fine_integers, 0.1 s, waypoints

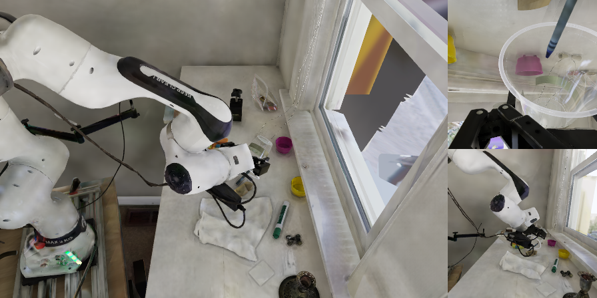R 591 -39 88, 74 45 -49, -52 86 1, 75. Camera 300 -603 742, 22 67 -71, 95 -32 0
59103,-3916,8811,-5582,20259,3370,7542

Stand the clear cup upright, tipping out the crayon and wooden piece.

58911,-3756,8623,-5383,20210,3287,7580
